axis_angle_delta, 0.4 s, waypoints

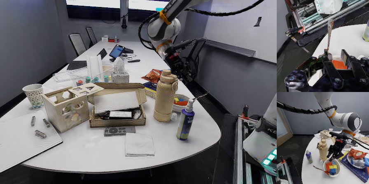R 356 -145 189, -75 14 -65, 39 88 -26, 33. Camera 195 554 443, 50 -74 -45, -82 -57 5

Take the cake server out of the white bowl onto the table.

position: -7.3 0.7 -6.5; rotation: -0.91 0.29 -0.30 2.3; gripper: 3.2
